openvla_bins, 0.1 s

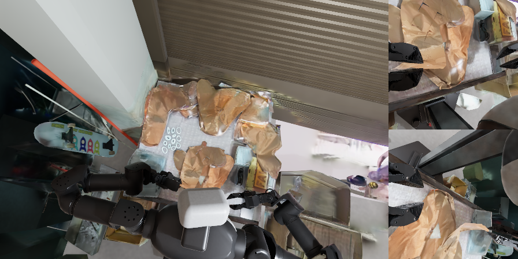R 199 414 1156, -75 31 58, -17 -94 29, 29. L -83 314 1152, 50 40 77, -38 90 -21, 8. Camera 1368, 0 -29 -96

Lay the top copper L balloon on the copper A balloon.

128 128 128 128 128 128 83 127 133 131 127 128 127 0
